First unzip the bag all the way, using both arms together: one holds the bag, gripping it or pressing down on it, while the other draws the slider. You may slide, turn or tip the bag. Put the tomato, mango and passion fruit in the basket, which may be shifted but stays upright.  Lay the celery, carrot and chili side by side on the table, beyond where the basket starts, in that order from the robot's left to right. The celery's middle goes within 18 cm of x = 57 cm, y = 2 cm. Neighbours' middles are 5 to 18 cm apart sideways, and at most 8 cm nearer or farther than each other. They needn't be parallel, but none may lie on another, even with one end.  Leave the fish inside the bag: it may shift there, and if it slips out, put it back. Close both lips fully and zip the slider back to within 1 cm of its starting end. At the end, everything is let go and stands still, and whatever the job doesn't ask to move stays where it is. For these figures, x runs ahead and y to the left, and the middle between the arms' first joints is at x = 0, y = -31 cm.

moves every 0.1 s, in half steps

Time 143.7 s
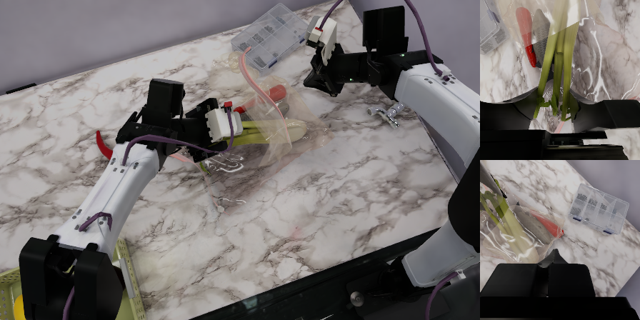C571 R537653353428558538544496590000 L487670326568566533524523406064

R492512480487498502500 L508496503
R492510480487498502500 L506498502
R492512480487498502500 L504500499
R492512480487498502500 L505500497
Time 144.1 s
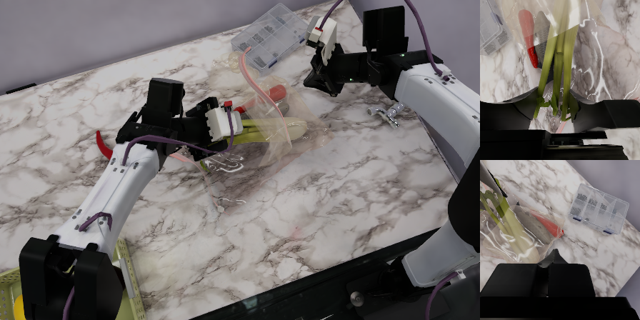C571 R537653353428558538544496590000 L488669327568565534524524406064

R492512480487498502500 L503500497
R492512480487498502500
R492512480489498501500
R492512480487498502500
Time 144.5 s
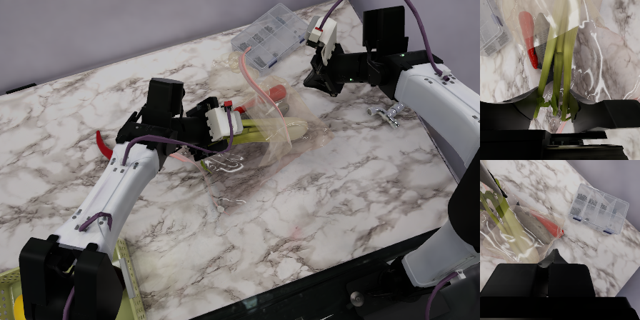C571 R537653353428558538544496590000 L488669327569565534524524406064

R492512480487498502500
R492512480487498500500 L486490491498496506490
R492510480489498503500 L470476484496494511490
R492512480487498502500 L453468476494488517490
R492512480487498502500 L439464469495486522490
R492510480489498503500 L418474467495482522490
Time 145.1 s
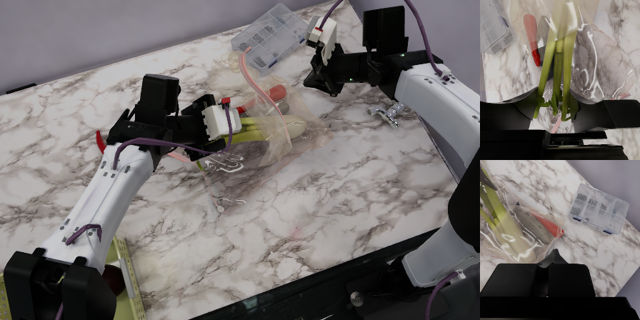C571 R537653353428558538544496590000 L485662325566566536525525407064

R492512480487498502500 L403494462493480521490
R492512480487498502500 L392516462490482518490
R492512480487498500500 L397524468491486516490
R492512480487498502500 L411524475493490515490
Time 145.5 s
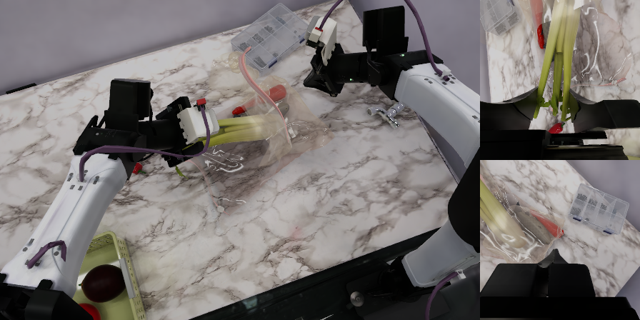C571 R537653353428558538544496590000 L472659321560569540532524409064

R492512480487498502500 L427522478496494513490
R492510480487498502500 L442520479496498511490
R492512480487498502500 L449520481496500511490
R492512480489498503500 L453520482495500509490
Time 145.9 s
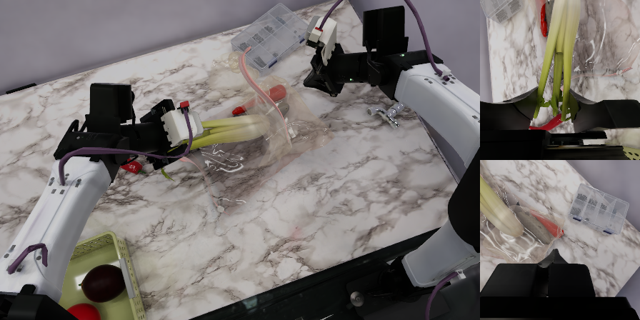C571 R537653353428558538544496590000 L465659320558570542534526409064

R492512480489498503500 L459520482493502508490
R492512480487498502500 L464520482494502506490
R492512480487498502500 L469520479494502506490
R492510480489498503500 L472518482494502504490
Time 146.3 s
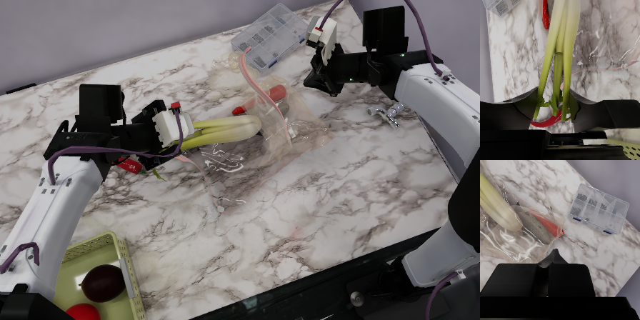C571 R537653353428558538544496590000 L461660320556571542534526410064

R492510480489498503500 L475518481494502504490
R492512480487498502500 L479516480492504504490
R492512480487498502500 L485516480492504504490
R492512480487498502500 L490516480493504502490
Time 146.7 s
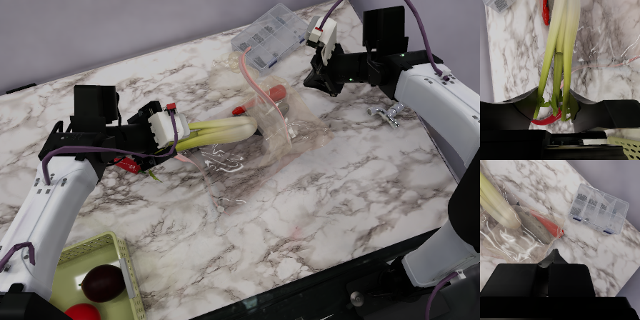C571 R537653353428558538544496590000 L459660320556572542534526410064

R492512480487498502500 L493514483495502503490
R492512480487498502500 L492514485495502503490
R492512480487498502500 L492514485495502503490
R492512480487498502500 L492512487
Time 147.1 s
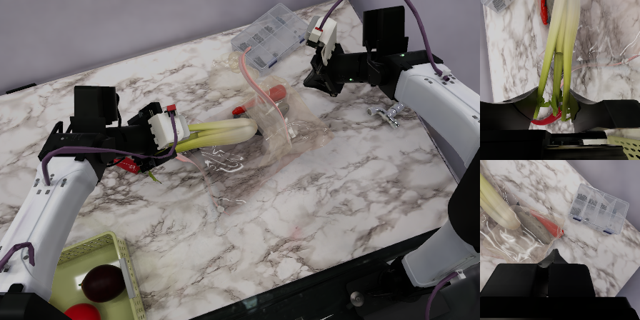C571 R537653353428558538544496590000 L458661319556572541533526409064

R492512480487498502500 L494512487
R492512480487498502500 L496508492
R492512480487498502500 L499504496
R492512480487498500500
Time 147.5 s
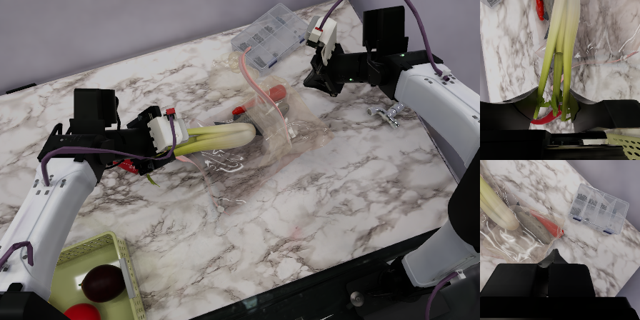C571 R537653353428558538544496590000 L458662317556573539532524409064

R492512480487498500500
R492512480487498502500
R492510480487498502500 L473488491503488499490
R492512480487498502500 L447478480503476497490
R492510480489498501500 L450478486505476497490
R492512480487498502500 L437468494508468496490
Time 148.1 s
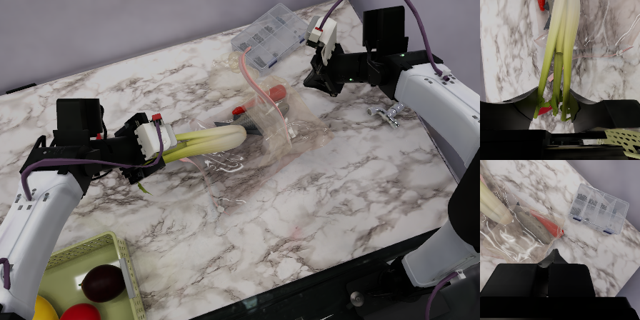C571 R537653353428558538544496590000 L452660313554572543539523411064

R492512480487498502500 L433470499509464497490
R492512480487498502500 L444486496505468497490
R492512480487498500500 L430486496506462500490
R492510480487498502500 L423482498508458501490
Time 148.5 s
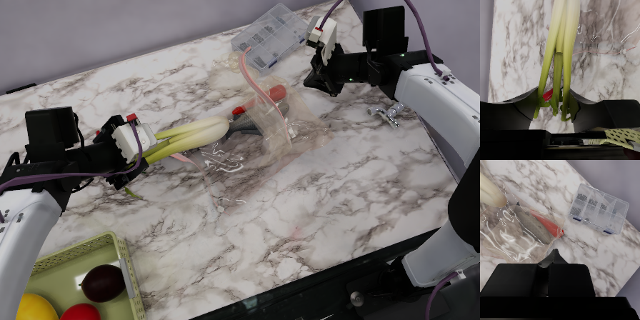C571 R537653353428558538544496590000 L444656309549570551552524418064

R492512480487498502500 L432488496506462500490
R492512480487498502500 L421484497508458501490
R492512480487498502500 L413484501508454501490
R492512480487498502500 L426492501506460500490
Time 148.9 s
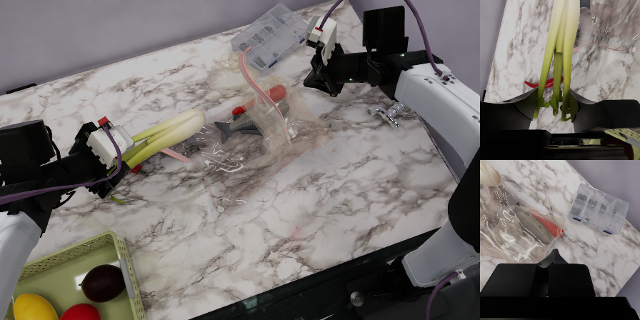C571 R537653353428558538544496590000 L433654305540569560566525429063

R492510480489498503500 L418494500506454500490
R492512480487498502500 L411496500508452503490
R492512480487498502500 L427500503508458503490
R492512480487498502500 L417500502508454503490
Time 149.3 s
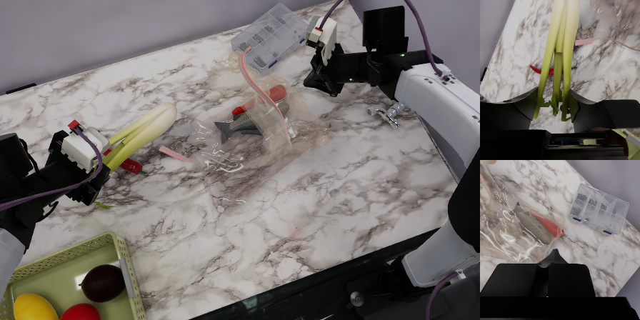C571 R537653353428558538544496590000 L423654302529568567578525442063

R492512480487498502500 L410500504509452503490
R492512480489498501500 L425500505508458503490
R492510480489498501500 L415502503509454503490
R492512480487498502500 L410502504509450503490
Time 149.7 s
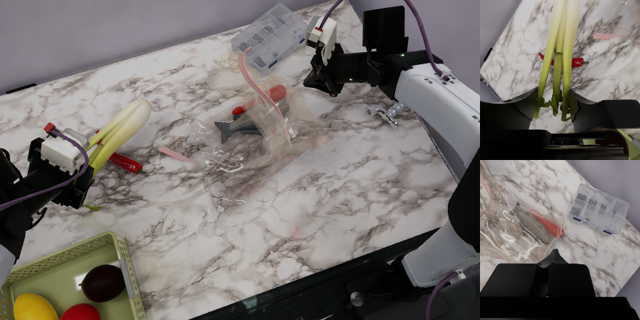C571 R537653353428558538544496590000 L413655300516568572587525457063

R492512480487498502500 L425502505509458503490
R492512480487498502500 L413504503509454503490
R492512480487498502500 L409506501511450504490
R492512480487498502500 L425504505511458504490
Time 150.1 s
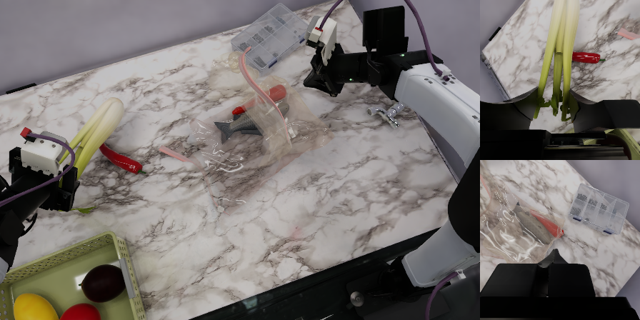C571 R537653353428558538544496590000 L403658297503567574593524474063

R492512480487498502500 L415508501511454504490
R492510480487498502500 L411508502511450504490
R492512480487498502500 L425506505511458506490
R492512480487498502500 L413516501509452505490
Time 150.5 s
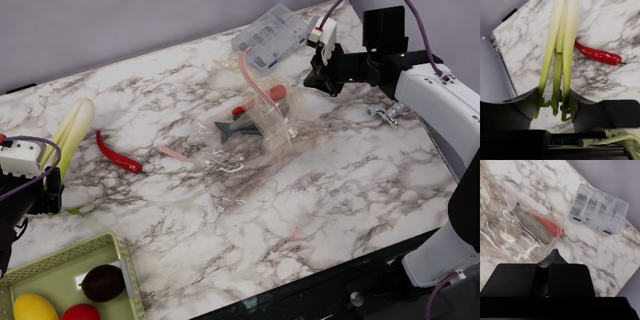C571 R537653353428558538544496590000 L394659295490565575596525491063

R492512480487498500500 L410526499509448503490
R492510480487498502500 L423526502508456503490
R492512480487498502500 L414538499506452502490
R492512480487498502500 L411546496506448502490
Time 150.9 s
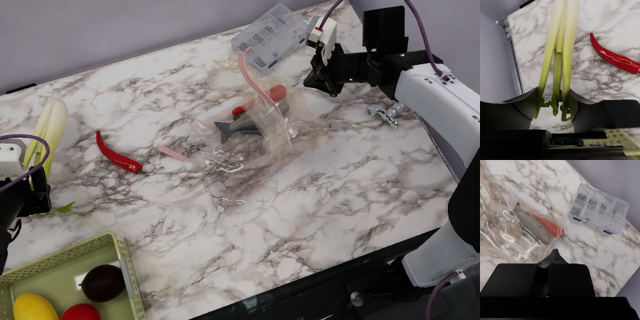C571 R537653353428558538544496590000 L385661294477563574596525509063

R492512480487498502500 L424540500506456502490
R492512480487498502500 L420544494506454502490
R492512480487498500500 L423540496508456503490
R492512480487498502500 L427538499508458503490
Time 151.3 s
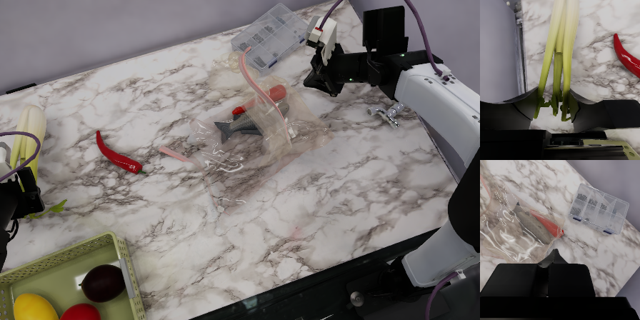C571 R537653353428558538544496590000 L377665292466563570594524525063

R492512480487498502500 L434542497505462504490
R492512480487498502500 L443542500505468504490
R492512480487498502500 L451538503505472504490
R492512480487498500500 L457534503505476504490
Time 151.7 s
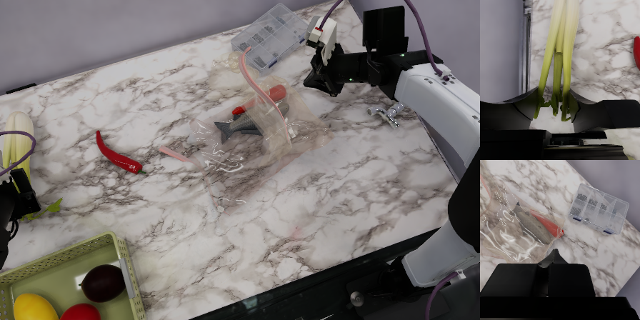C571 R537653353428558538544496590000 L372669291459563566591523534063

R492512480487498500500 L465532503504480506490
R492512480487498502500 L471532505504482506490
R492512480487498502500 L473536504504486506490
R492512480487498502500 L475538504503486505490
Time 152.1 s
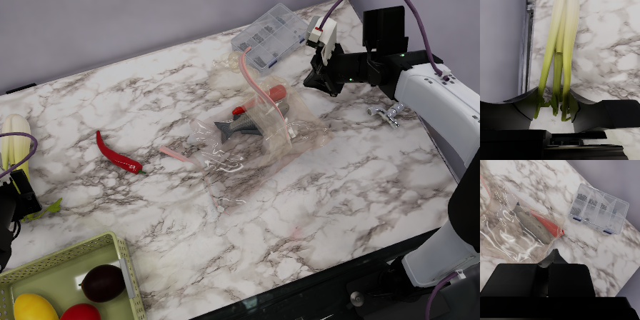C571 R537653353428558538544496590000 L371672291457562565590523537063

R492512480487498500500 L477538505503488505490
R492512480487498502500 L477530505503488505490
R492510480487498502500 L477524505503488505490
R492512480487498502500 L477518505503488505490
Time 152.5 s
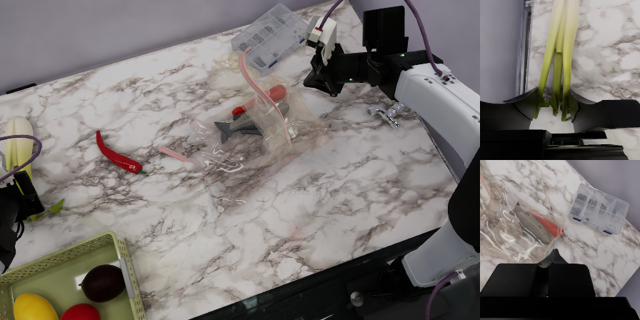C571 R537653353428558538544496590000 L371674291457562565590523537063

R492512480487498500500 L477518505503488505490
R492512480487498500500 L478518503503488505490
R492512480487498502500 L478518503503488505490
R492512480487498502500 L482516503501488503490
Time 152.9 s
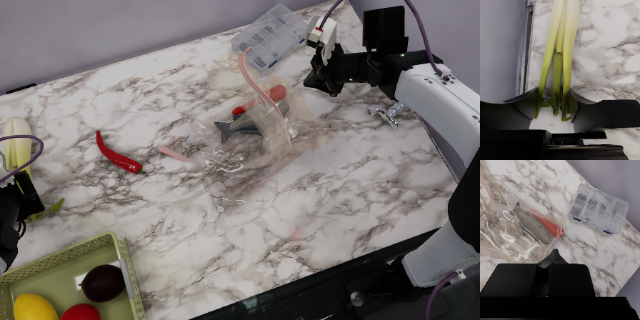C571 R537653353428558538544496590000 L369676291455562564589524539063

R492512480487498502500 L487508502501492503490
R492512480487498502500 L491498503503494503490
R492512480487498502500 L494492504
R492512480487498502500 L497494503
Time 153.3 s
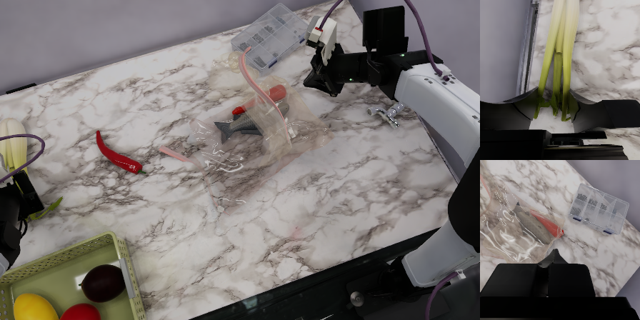C571 R537653353428558538544496590000 L368676291452561563587525543063

R492512480487498502500
R492512480487498500500
R492512480489498501500
R492512480487498502500
R492510480487498502500 L504500501498502499517
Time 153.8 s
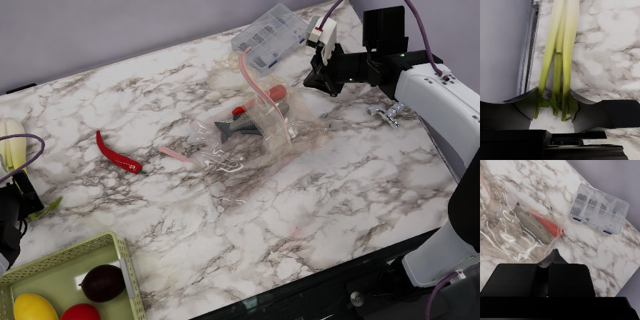C571 R537653353428558538544496590000 L368676291451560563587525543063

R492512480487498502500 L502500501498502499517
R492512480487498500500 L504500501501502498516
R492512480487498500500
R492512480487498502500
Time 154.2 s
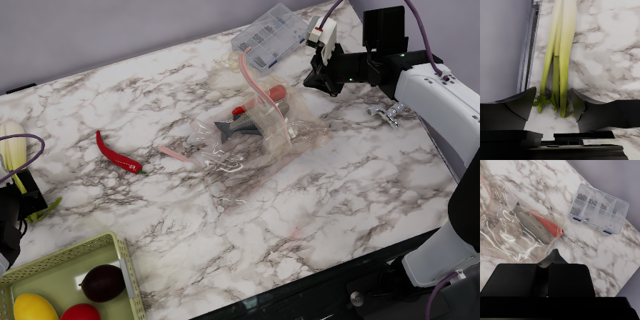C571 R537653353428558538544496590000 L368676291451560563587525543079

R492512480487498502500
R492512480487498502500
R492510480489498501500
R492512480487498502500
R492512480487498502500 L510476489
R492512480487498502500 L518450477
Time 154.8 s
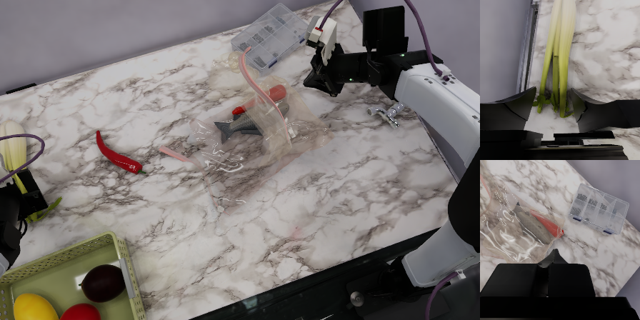C571 R537653353428558538544496590000 L368676291452560563587524543079

R492512480487498500500 L525426464
R492512480487498500500 L531406458
R492512480487498502500 L554434478499508497500
R492512480487498502500 L577476498496516494500
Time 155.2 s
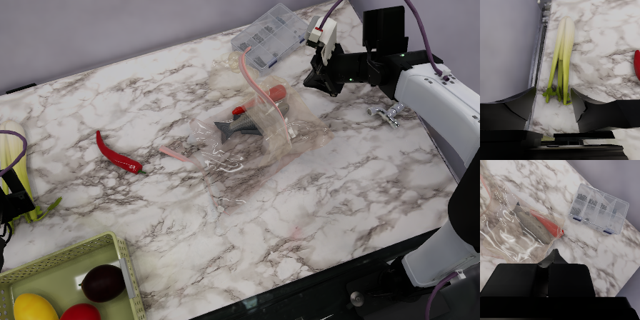C571 R537653353428558538544496590000 L371661288451556566587525543079

R492510480487498502500 L595514513493524489500
R492512480487498502500 L608528523492528487500
R492512480487498502500 L606516525496528488500
R492512480487498502500 L598502528499526491500
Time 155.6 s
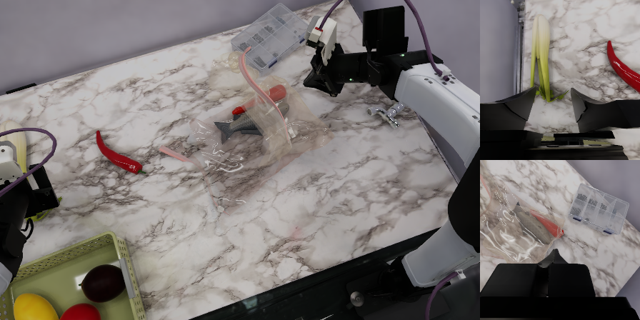C571 R537653353428558538544496590000 L385663293463561570593522530079

R492512480487498502500 L598498528501526492500
R492512480487498502500 L600496529501526492500
R492512480487498502500 L598496528501526492500
R492512480487498502500 L598496528503528492500
